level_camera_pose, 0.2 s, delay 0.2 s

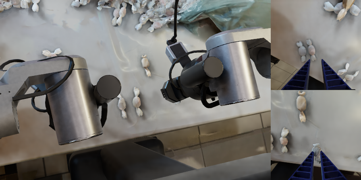R 273 667 69, 0 100 0, 93 0 38, 17. L 8 667 17, 0 100 0, 63 0 77, 29. Camera 718, 23 97 10, 97 -24 0
R568667267500600500593500538017 L502667254500600500563500577029

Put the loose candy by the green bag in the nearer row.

R567667265500600500597500523002 L500667254500600500551501586029
